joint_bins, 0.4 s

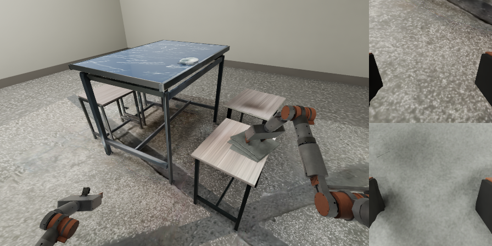R joints -47 77 102 -71 9 86 -11, 854 -356 28, 51 7 -86, 14 -99 0, 72. L joints -81 -91 91 -101 15 45 -21, 666 456 -180, 75 1 -66, 3 -100 1, 72. Torso joints 77. Base. Camera 149 0 601, 83 1 -56, 1 -100 0

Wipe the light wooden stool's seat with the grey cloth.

117 131 127 105 128 139 133 255 128 128 128 128 128 128 128 252 128 128 128 128
